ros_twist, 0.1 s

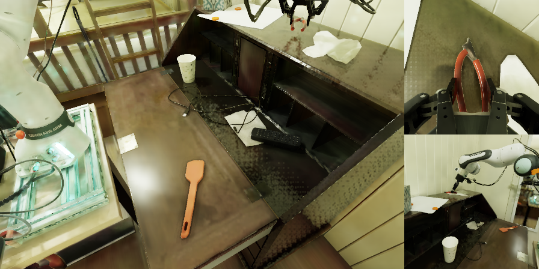R 828 -130 304, 39 21 -90, 53 -85 3, 47. Camera 230 -622 534, 28 64 -72, 89 -46 -7

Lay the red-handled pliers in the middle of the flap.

twist: {linear: {x: -0.125, y: 0.016, z: -0.005}, angular: {x: 0.01, y: -0.03, z: -0.02}}
gripper: {position: 0.007}
